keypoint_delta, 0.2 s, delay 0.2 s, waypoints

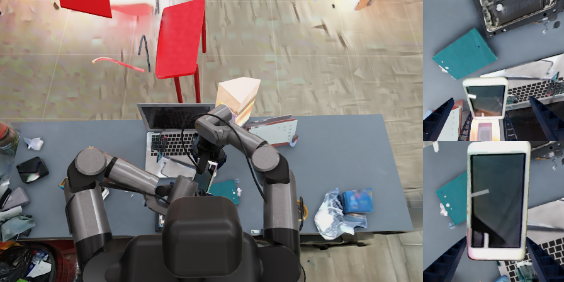R -14 1195 409, -7 97 -23, -96 0 28, 82. L -65 1150 288, 10 95 29, -95 1 30, 101. Camera 1351, 0 92 39, 100 0 0

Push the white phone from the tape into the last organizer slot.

R497497503458500510537499490 L505498501500500502499501500
